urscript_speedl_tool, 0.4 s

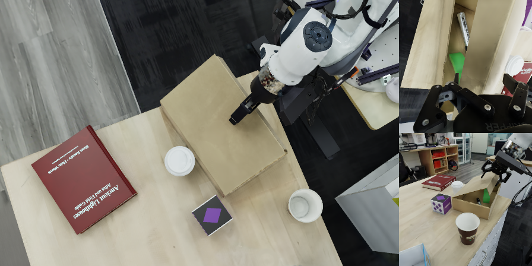R 112 1206 306, -38 89 -26, -61 -45 -65, 88. Camera 1350, 0 98 20, 100 0 0

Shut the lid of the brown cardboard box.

speedl(in_tool([0.011, -0.058, 0.041, -0.09, -0.03, 0.00]), a=5)
rq_move(0)
